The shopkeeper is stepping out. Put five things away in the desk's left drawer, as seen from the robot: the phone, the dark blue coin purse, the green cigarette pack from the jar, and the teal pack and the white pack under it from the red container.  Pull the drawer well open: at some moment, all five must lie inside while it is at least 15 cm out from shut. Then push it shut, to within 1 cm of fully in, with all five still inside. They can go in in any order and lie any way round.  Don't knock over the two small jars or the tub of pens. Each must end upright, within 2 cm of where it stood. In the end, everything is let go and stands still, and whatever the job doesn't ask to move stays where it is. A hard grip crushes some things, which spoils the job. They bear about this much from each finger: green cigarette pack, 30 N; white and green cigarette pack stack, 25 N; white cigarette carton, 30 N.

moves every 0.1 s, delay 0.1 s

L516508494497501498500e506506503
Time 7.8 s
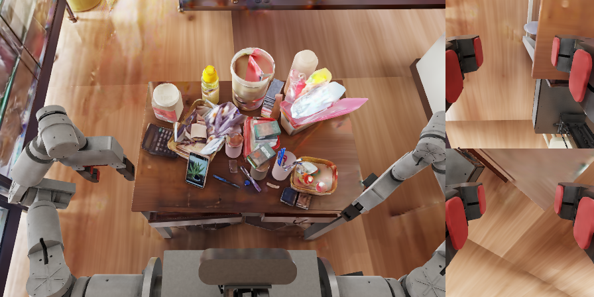C567 R622778321502600497577501564106e667709299 L404776346503600502600497500106e367715314

L552528472489503494500e521520508
L592542446482505489500e538536510
L610542425478507487500e548543508
L600529420478506489500e547539504
L563515441485503493500e532526500
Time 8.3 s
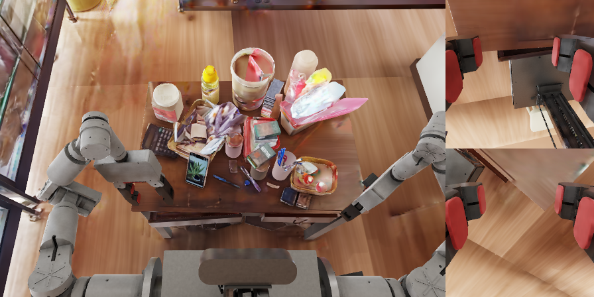C567 R622778321502600497577501564106e667709299 L439789327517597481598482494106e380726317

L524506474493501498500e512511499
L501503494
L496502498
L496502498
L496502498
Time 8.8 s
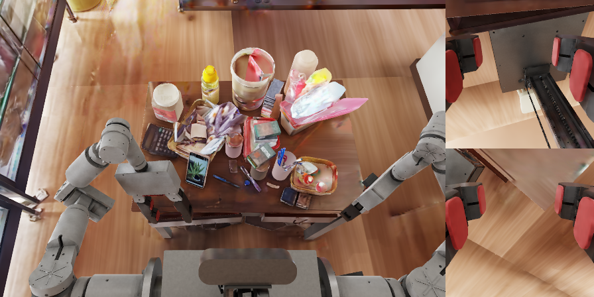C567 R622778321502600497577501564106e667709299 L456792312522592467596474493106e389732317

L498502499
L499501499
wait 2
L498510501e497506496
L496528503e493516489
L495532503e492517488
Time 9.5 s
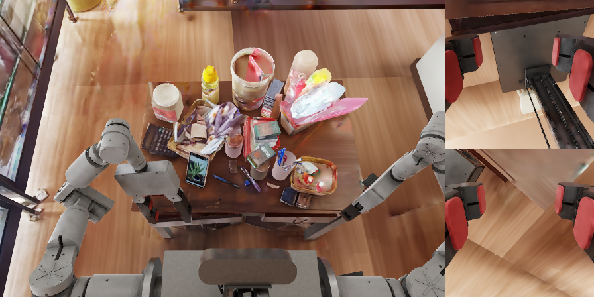C567 R622778321502600497577501564106e667709299 L456794312522592467597475494106e388733317

L497518501e495510493
L500504501
hold
hold
hold
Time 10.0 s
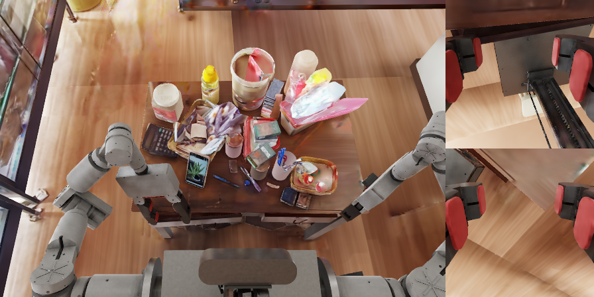C567 R622778321502600497577501564106e667709299 L454802312521592467597475494106e387737314

L500501499
L500502499
L500502499
L501502499
L501502499e494496500
L500502499e493496500
L500502499
L501502499
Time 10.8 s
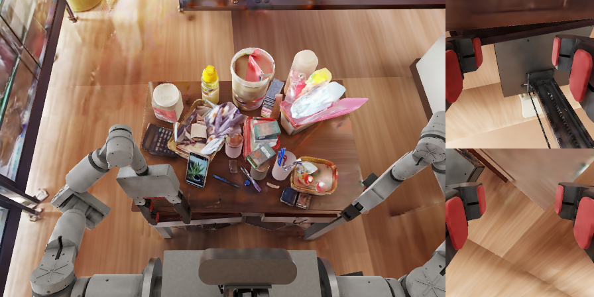C567 R622778321502600497577501564106e667709299 L454804312521592467597475494106e385737314

L501502499
L500503499
L500503499
L501502499
L501502499
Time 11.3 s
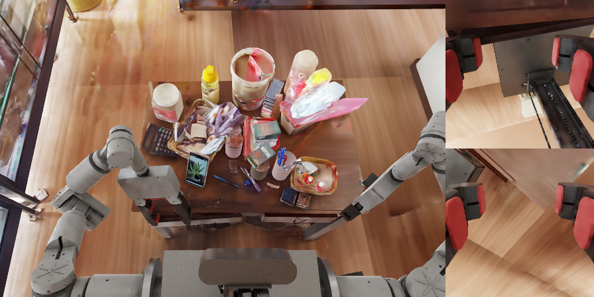C567 R622778321502600497577501564106e667709299 L455804312522592467597475494106e385737313

L501502499
L500500500
L500500500
L500500500
L500498500
L500498500
hold
L500500494498499500500
L500500488496499500500
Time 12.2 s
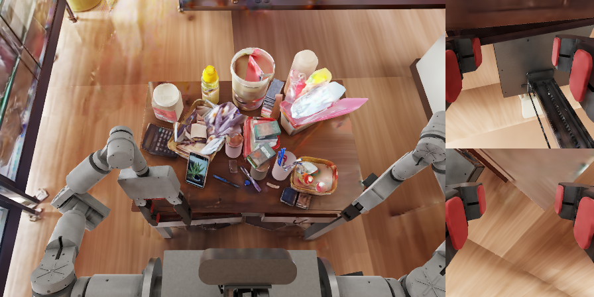C567 R622778321502600497577501564106e667709299 L455805312522592467597475494106e385737313

L500500485496499500500
L500500490497499500500
L501500490496500501500
L501501487495500502500
L501501485495500502500
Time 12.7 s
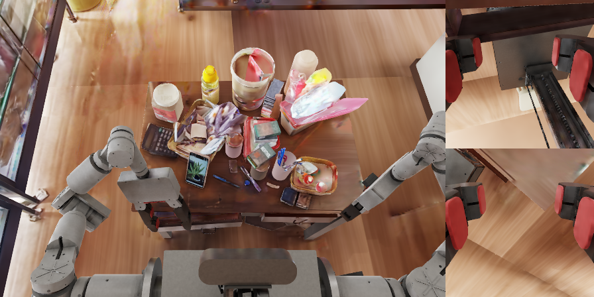C567 R622778321502600497577501564106e667709299 L455804306521590461597476497106e385738313

L500501486495500502500
L500501486495500502500e501498502
L501501489496500501500e500497502
L501501489496500501500
L501501487496501501500
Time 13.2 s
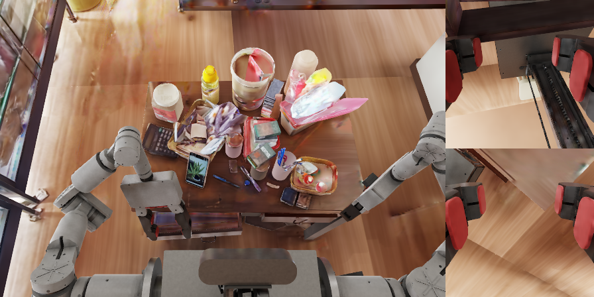C567 R622778321502600497577501564106e667709299 L455805299519586453598479499106e387738313

L501501485496501502500
L500501485496500502500
L500501486496500502500
L501501486496500502500
L501501491
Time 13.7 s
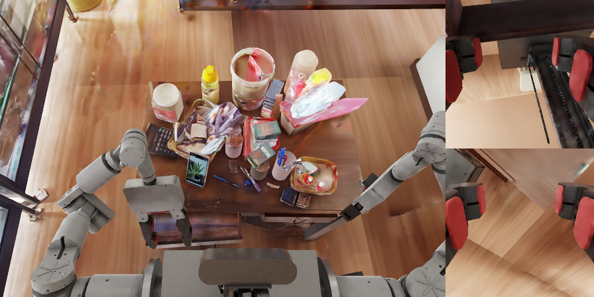C567 R622778321502600497577501564106e667709299 L455805292516583447598482500106e389740313

L500501491498501500500
L500501488497501501500
L501501486497500502500
L501501486497500501500
L500501486497501501500
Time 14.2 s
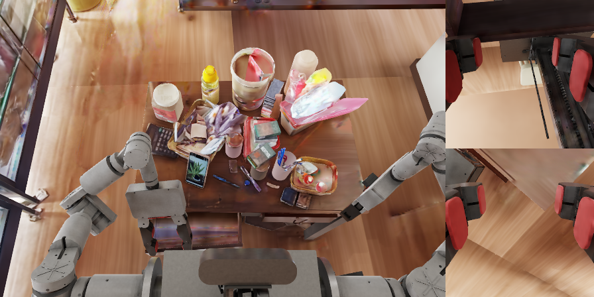C567 R622778321502600497577501564106e667709299 L455806285513580442599485501106e390741313

L501501486497501502500
L501501491
L500501490498500500500
L500501487
L501501485498500501500
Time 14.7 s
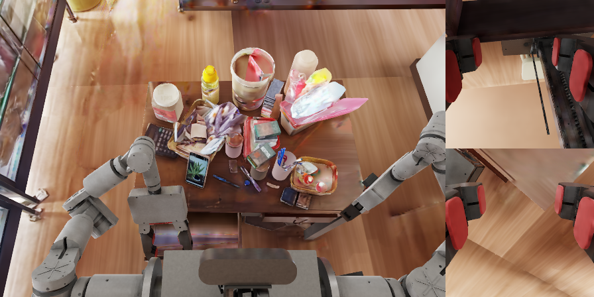C567 R622778321502600497577501564106e667709299 L456806279512578439599486501106e392744311

L501501486
L500501486499500501500
L501501486
L501501488499500501500
L500501488498500501500
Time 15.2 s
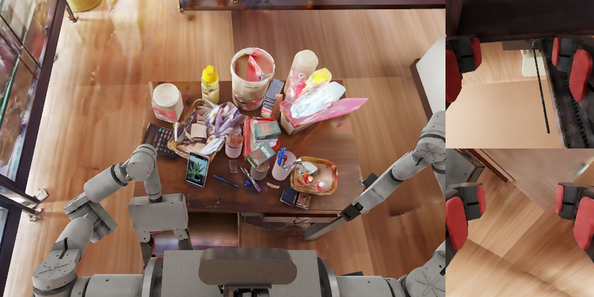C567 R622778321502600497577501564106e667709299 L456806271510577437599489502106e391746309

L500501487
L500500486498501501500
L501500486e506510493
L501501486499500501500e505511492
L500501485498500501500
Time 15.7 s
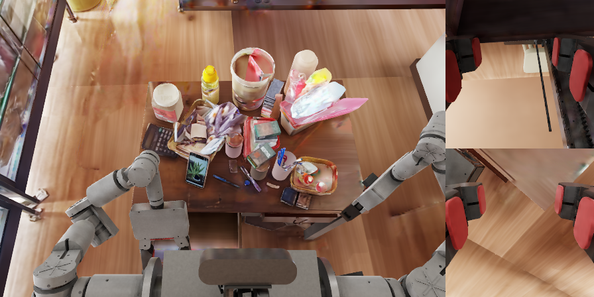C567 R622778321502600497577501564106e667709299 L456807265509575435600490502106e392749307

L500501490
L502477503503500500500
L503454514506500501500
L503447517507501501500
L504446515507501501500
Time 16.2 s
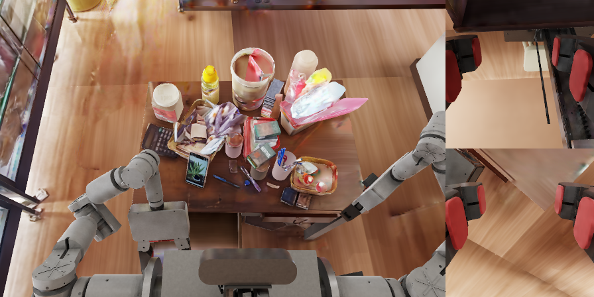C567 R622778321502600497577501564106e667709299 L456798264507577437600492501106e395746311

L502469509504501500500
L500492503e499489506
Le497496502
hold
hold
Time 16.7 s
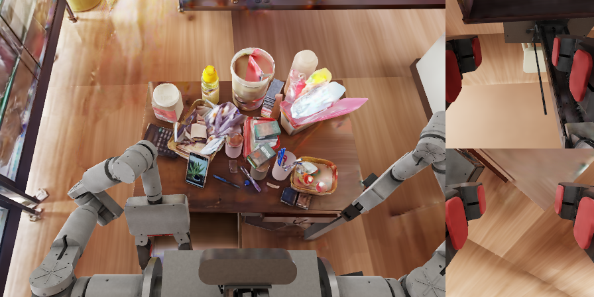C567 R622778321502600497577501564106e667709299 L458784268507581442600492500106e398734319

hold
L503503508503501499500e501496502
L510508531510503497500e504487507
L519512561519506495500e508475512
L524510587527509493500e510466515
L526501607532512493500e510459515
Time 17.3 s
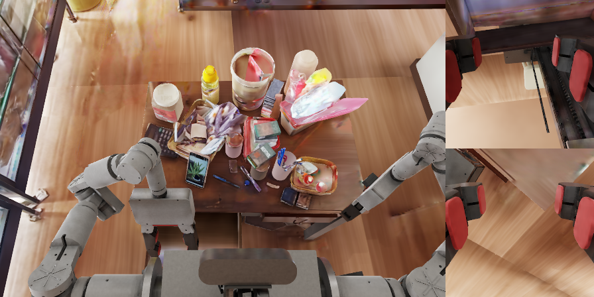C567 R622778321502600497577501564106e667709299 L461787281507588453599488493106e400729322

L526488618535514495500e512454514
L524473618536515497500e512454511
L519464604533514499500e510460507
L514463582526511501500e508468504
L508473550516507501500e505480502
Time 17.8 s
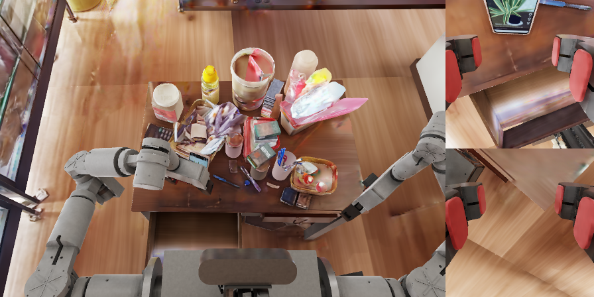C567 R622778321502600497577501564106e667709299 L474779338511599510592494462106e406706328

L503489519506503500500e501492500
L500498504
hold
hold
hold
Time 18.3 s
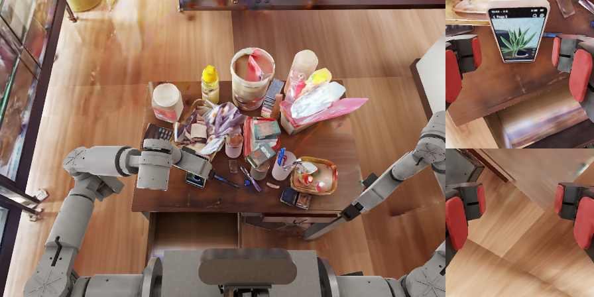C567 R622778321502600497577501564106e667709299 L476772351511597524590500456106e407701328

L502514503500499500500e500509500
L505541508500498500500e498526498
L504547508e497530497
L502524504e498516498
L500506501
hold
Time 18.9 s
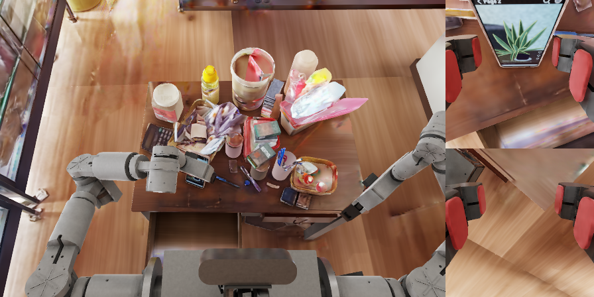C567 R622778321502600497577501564106e667709299 L477787353510597523591501458106e406710327

hold
hold
L500499500500500500460
L500499500500500500460
L500499500500499500460
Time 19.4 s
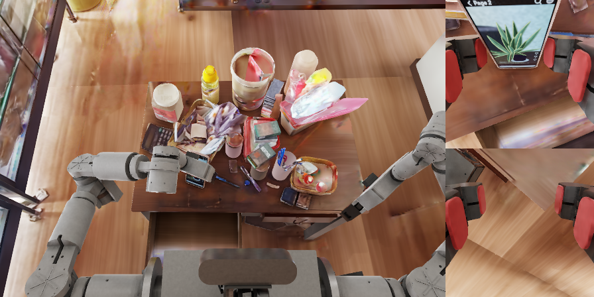C567 R622778321502600497577501564106e667709299 L478786353511597523590500457072e406710327

L501499500500499500460
L501500500500500500460
L500500500500500500460
L500500500500500500460
L499483498
L499466495
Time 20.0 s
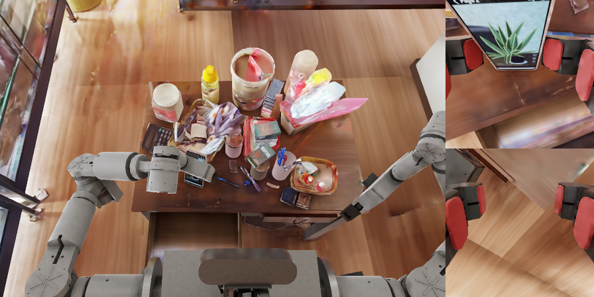C567 R622778321502600497577501564106e667709299 L478785352510597523591500458058e407709327

L495462488496500500490e517491501
L491466481493500500490e518498500
L487471475491501501490
L487471474490500500490
L493484485495500500490
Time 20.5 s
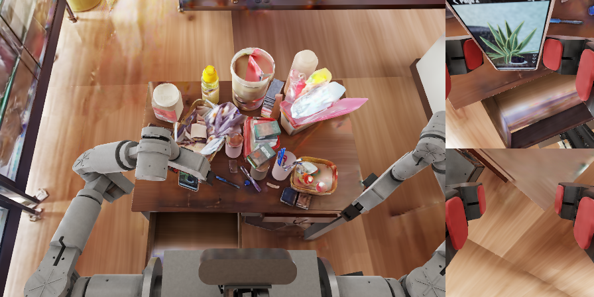C567 R622778321502600497577501564106e667709299 L475769345510598514590497458058e412704328

L498496496
hold
hold
hold
L497511490496499501490e497502500
L490536464485496504490e488509500
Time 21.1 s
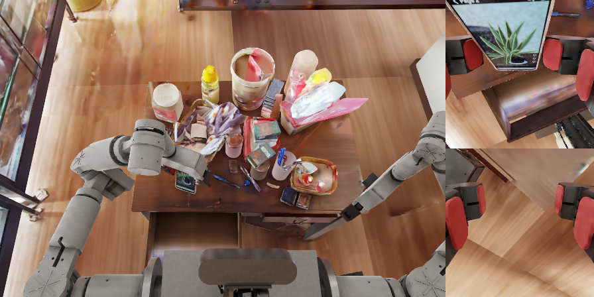C567 R622778321502600497577501564106e667709299 L473764342511599510591495458058e412701328

L480560432473490507490e479516499
L474566407465484509490e473521498
L475556398463480510490e472522496
L482538411468480510490e477519495
L489520444479486507490e486512496
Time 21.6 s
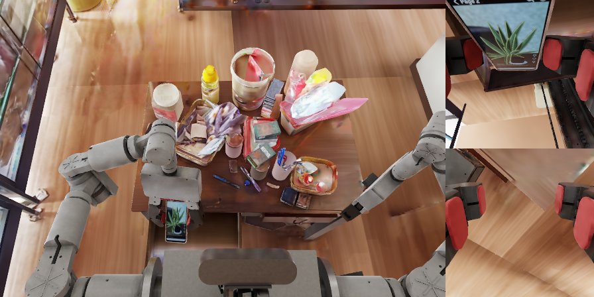C567 R622778321502600497577501564106e667709299 L463791306501593464598492482058e401709327

L496506477491495503490e493505498
L500501496
hold
hold
hold
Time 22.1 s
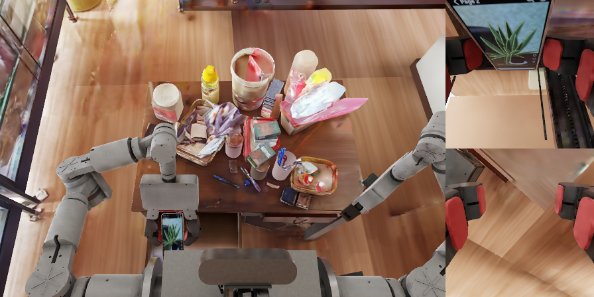C567 R622778321502600497577501564106e667709299 L460797291500585447600497495058e398714326

L501509501e497507498
L502532502500499499490e499524494
L502556501e500543488
L500568498e503550484
L497564495e503545482
L497543494501501501490e503530486
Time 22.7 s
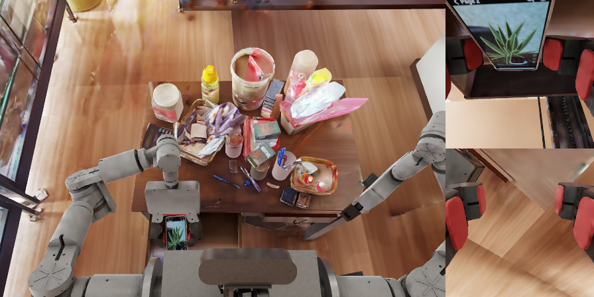C567 R622778321502600497577501564106e667709299 L461820292502585448600496497058e399728322

L499518495e502513494
L500504499
hold
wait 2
L500500500500500500540
L500500500500500500540
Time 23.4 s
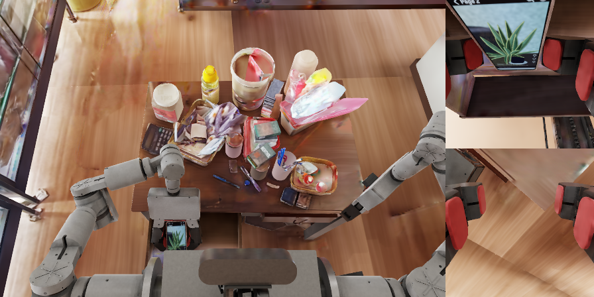C567 R622778321502600497577501564106e667709299 L460828290500585448600497495058e399735319

L500499500500500500540e504514492
L500499500500500500514e505519490
L500500499499500500525
hold
Le507518489
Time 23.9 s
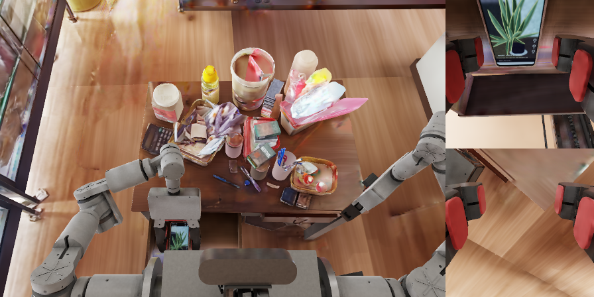C567 R622778321502600497577501564106e667709299 L461827290500585447600497495106e401738317

Le509523486
L499477501
L500453504
L494446508502500498500e504491505
L486449510503501498500e498491505
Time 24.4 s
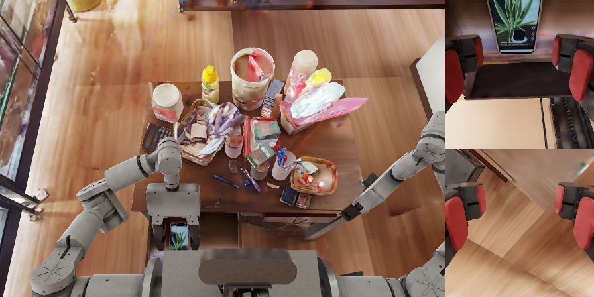C567 R622778321502600497577501564106e667709299 L460815291500585448600496495106e402738317

L473457513504504496500
L463465516506505494500
L456469518508506494500
L455470519508506494500e449471498
L455471519508506493500e444465494
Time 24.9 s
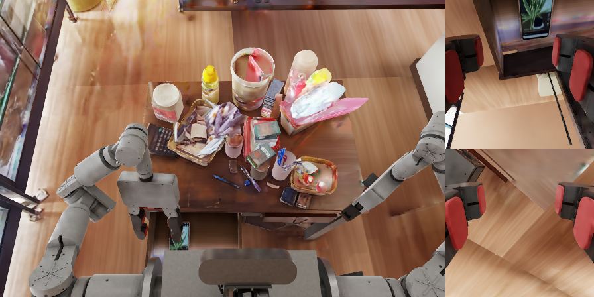C567 R622778321502600497577501564106e667709299 L444794297504590456598488485106e389728319

L455471521509506493500
L455472521509506493500
L455473521509506493500e456475479
L453473522509506494500e455472475
L452472522509505494500
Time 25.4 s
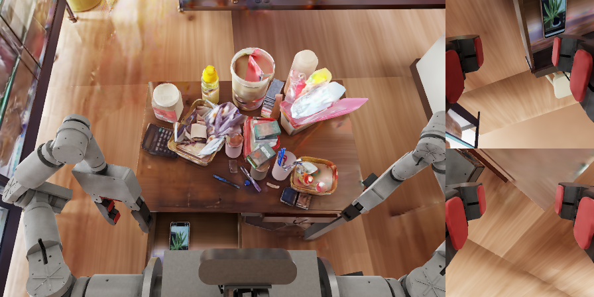C567 R622778321502600497577501564106e667709299 L423779304510594466594479472106e364713313

L470485515506503497500
L488499507
L495503505
L495503505
L495503505
L494503505
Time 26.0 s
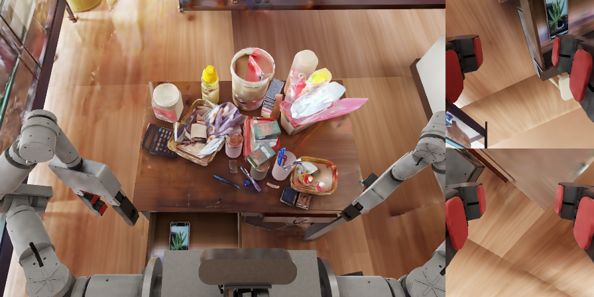C567 R622778321502600497577501564106e667709299 L413771309515595473591476465106e355706306

L496502503
L498501502
hold
hold
hold
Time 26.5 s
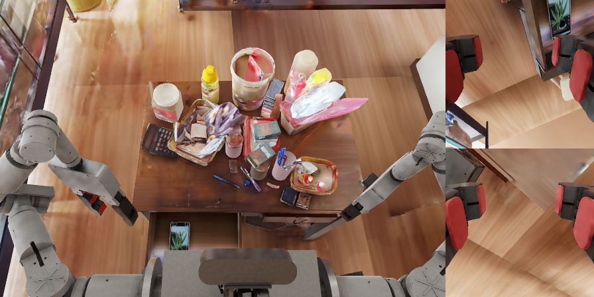C567 R622778321502600497577501564106e666708300 L412772310514595473591477465106e355707306

R483489499501506501500
R466479498503512501500
R458475498504513501500
R459475497504513501500e480468518
R459475497504513502500e482461514
R459475499504513502500
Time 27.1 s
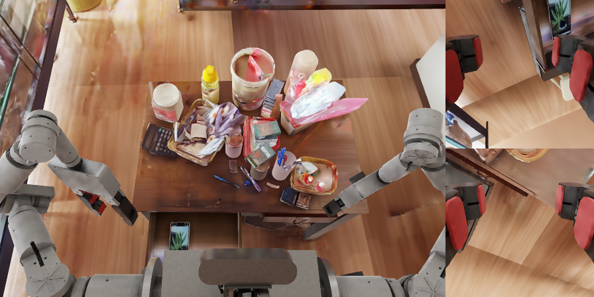C567 R604767320500600503589499545106e656699309 L412772310514595473591477465106e355707306

R459474499504513502500
R459475497503513501500e472461511
R459475497503513501500e473456505
R460475498504513502500
R476485498503507501500
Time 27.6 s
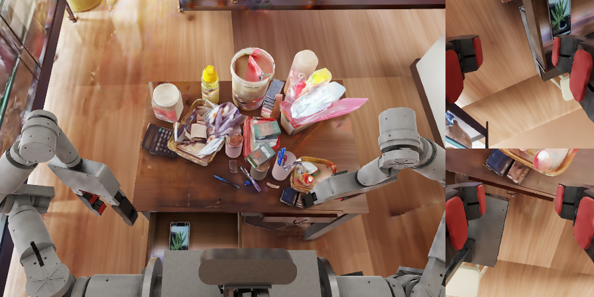C567 R583754319498600509598500520106e642682315 L412772310514595473591477465106e355707306

R493496499
hold
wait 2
R497504501500502500500e498502501
R487516504500508500500e492504504
R475531508500514500500e484508507
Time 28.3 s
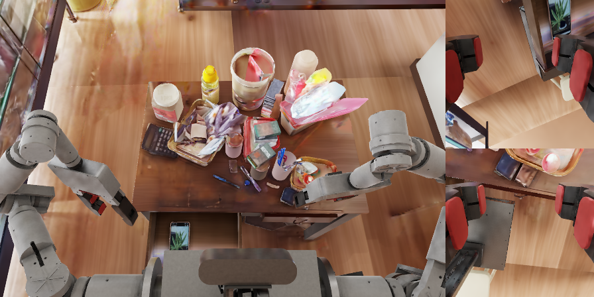C567 R577753318498599511599500514106e636678317 L412772310514595473591477465106e355707306

R468543511501517501500e478511509
R465550512503519501500e475513510
R467552511504518501500e473512509
R471548509504515501500e475511507
R477538507504512501500e479509505
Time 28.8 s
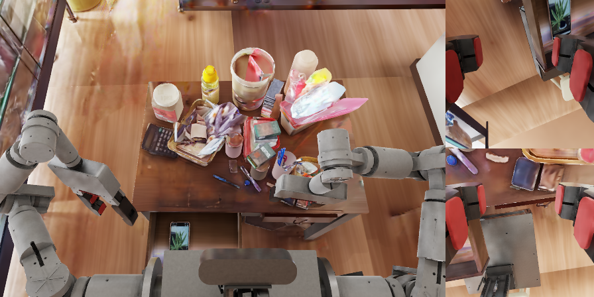C567 R563774323501599514599502484106e626683321 L412772310514595473591477465106e355707306

R486523504503507501500e487506503
R494509501e496503501
R499502500
hold
hold
